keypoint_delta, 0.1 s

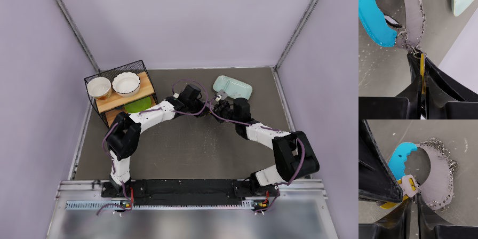R 141 853 521, -64 39 66, 71 0 70, 9. L 116 822 512, 54 71 45, 50 -70 51, 4. Camera 960, -3 87 49, 100 3 0

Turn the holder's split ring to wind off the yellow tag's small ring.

R500500500506500506494500494 L500500501499502496503496500
